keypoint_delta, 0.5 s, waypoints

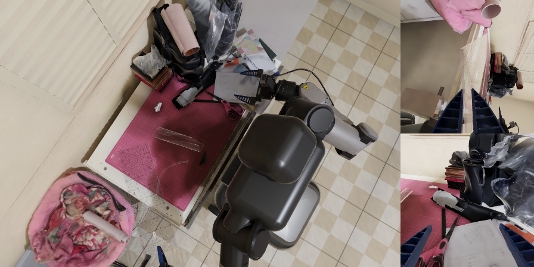R 180 1079 412, -93 26 26, 26 -1 96, 102. L -173 1155 -307, -34 34 88, -12 -94 31, 11. Camera 1205, 0 99 17, 100 0 0

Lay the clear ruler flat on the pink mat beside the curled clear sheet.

L606494538455452482450434498
